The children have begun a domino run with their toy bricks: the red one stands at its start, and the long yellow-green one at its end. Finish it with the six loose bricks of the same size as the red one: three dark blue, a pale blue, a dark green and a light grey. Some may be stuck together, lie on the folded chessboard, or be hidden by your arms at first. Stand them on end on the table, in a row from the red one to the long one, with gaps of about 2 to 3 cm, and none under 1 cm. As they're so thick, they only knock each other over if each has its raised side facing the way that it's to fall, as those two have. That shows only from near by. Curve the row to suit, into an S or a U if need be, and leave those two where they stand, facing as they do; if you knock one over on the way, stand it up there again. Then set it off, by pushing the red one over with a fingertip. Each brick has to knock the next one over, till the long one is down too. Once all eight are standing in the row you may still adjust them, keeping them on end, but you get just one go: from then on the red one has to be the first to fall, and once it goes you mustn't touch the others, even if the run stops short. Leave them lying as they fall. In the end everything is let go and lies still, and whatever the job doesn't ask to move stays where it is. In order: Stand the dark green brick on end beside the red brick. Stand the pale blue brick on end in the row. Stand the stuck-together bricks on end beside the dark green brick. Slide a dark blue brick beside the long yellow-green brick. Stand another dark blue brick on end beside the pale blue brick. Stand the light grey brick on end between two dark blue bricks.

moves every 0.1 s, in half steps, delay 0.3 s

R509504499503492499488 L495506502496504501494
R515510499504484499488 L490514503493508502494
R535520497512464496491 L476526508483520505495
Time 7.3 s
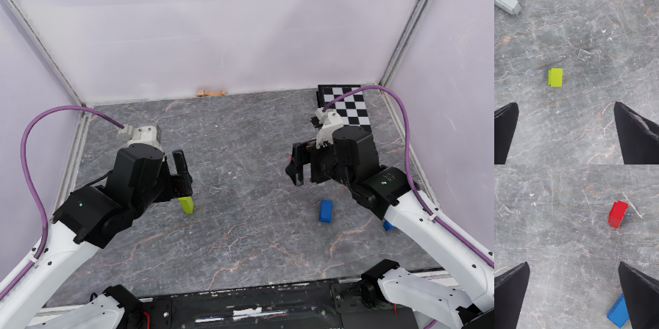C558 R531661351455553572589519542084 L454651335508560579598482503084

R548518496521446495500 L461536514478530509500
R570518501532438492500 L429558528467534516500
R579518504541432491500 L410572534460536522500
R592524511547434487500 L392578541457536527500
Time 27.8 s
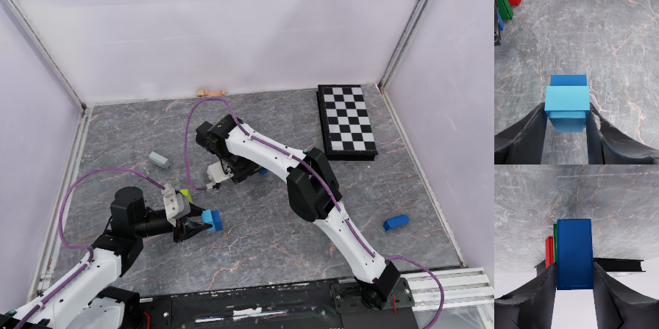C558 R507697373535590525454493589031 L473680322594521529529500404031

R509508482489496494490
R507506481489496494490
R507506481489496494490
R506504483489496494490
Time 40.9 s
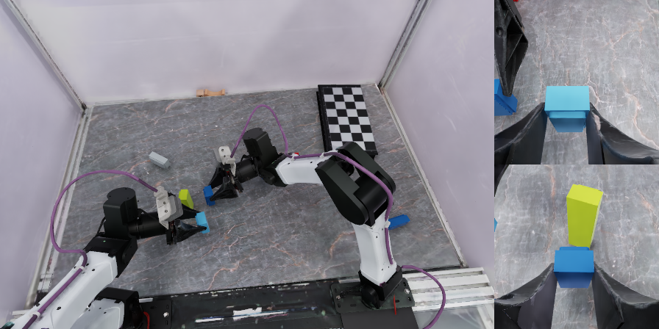C558 R467692344408522467466500594031 L470680320594521528529499404031

R492522504498504495490
R492516504
R492514504
R492514504
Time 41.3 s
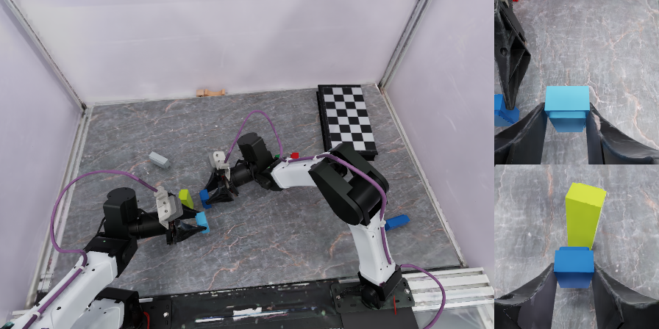C558 R466694344408523469468499595031 L470680320594521528529499404031

R492514504
R493512502
R493504502
R493496502
R495492502
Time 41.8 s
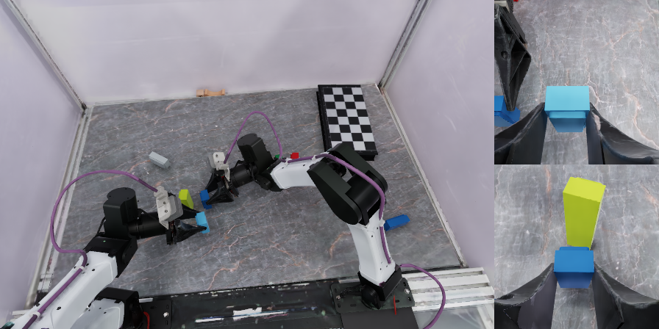C558 R466696344408524470469501595031 L470680320594521528529499404031

R497492503
R497492503
R497492503
R497494501
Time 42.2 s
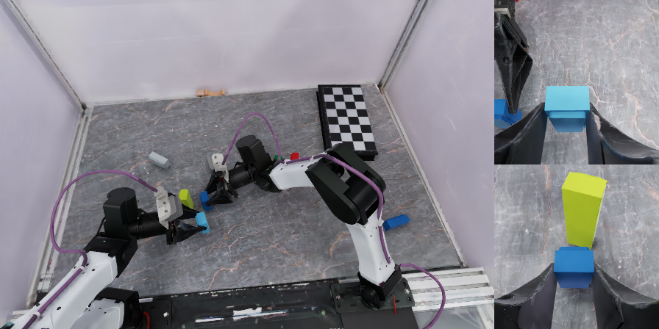C558 R465697344408525470469501595031 L470680320594521528529499404031

hold
hold
hold
R500504500
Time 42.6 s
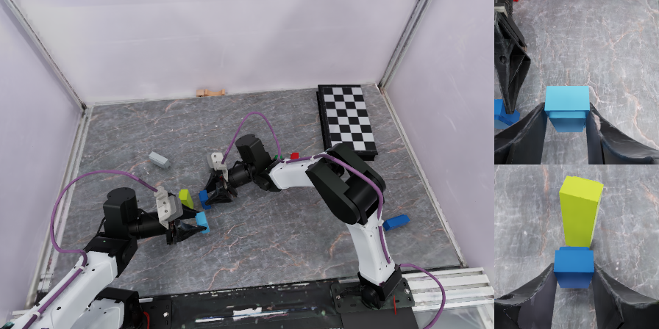C558 R465696344408524470469501595031 L470680320594521528529499404031

R500508500501500503490
R500510500
R501514498
R503516497
R504514495
R506514496
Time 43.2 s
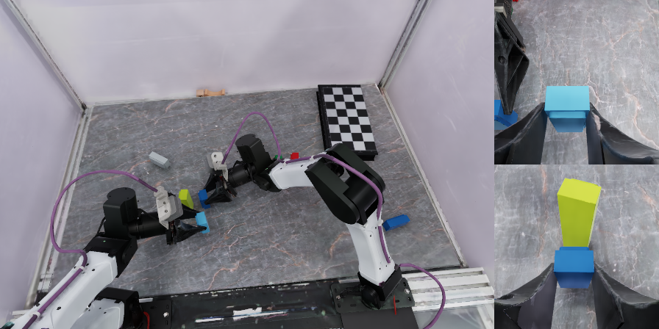C558 R464696345407523471469499595031 L470680320594521528529499404031

R506514494
R506514494497500497533
R506514494497500497533
R506512494497500497527
